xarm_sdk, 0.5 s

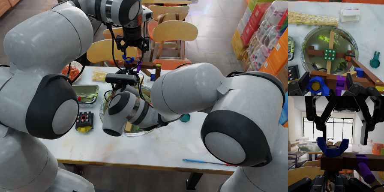R 546 124 338, 100 -5 1, -5 -100 2, 15. L 567 99 396, 9 -1 -100, -1 -100 1, 76. Camera -120 -2 952, 63 5 -78, 8 -100 0
right.set_servo_cartesian([546.4, 123.8, 337.6, 64.5, -88.9, 112.6])
right.set_gripper_position(145)
left.set_servo_cartesian([567.0, 99.1, 395.8, 179.6, -5.1, -0.5])
left.set_gripper_position(717)

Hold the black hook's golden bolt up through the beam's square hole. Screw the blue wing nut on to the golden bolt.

right.set_servo_cartesian([557.4, 119.9, 338.0, 158.9, -89.4, 17.9])
right.set_gripper_position(6)
left.set_servo_cartesian([554.8, 105.1, 399.0, 181.8, -2.3, -24.8])
left.set_gripper_position(724)
